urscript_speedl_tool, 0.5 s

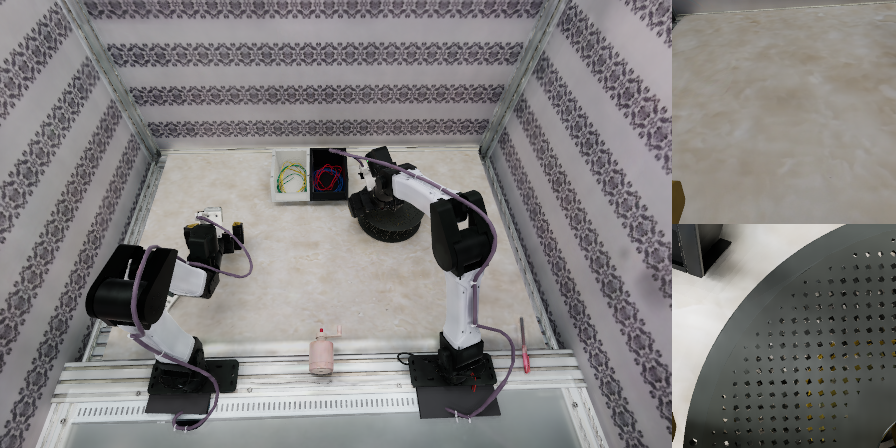R 118 850 650, -13 92 37, 94 0 35, 93. L -323 840 565, -16 38 91, 99 9 13, 93. Camera 916, 1 82 57, 100 -1 0

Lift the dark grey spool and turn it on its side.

speedl(in_tool([-0.001, 0.000, 0.001, 0.00, 0.00, 0.00]), a=5) # right
rq_move(0) # right
speedl(in_tool([0.000, 0.000, 0.000, 0.00, 0.00, 0.00]), a=5) # left
rq_move(0) # left
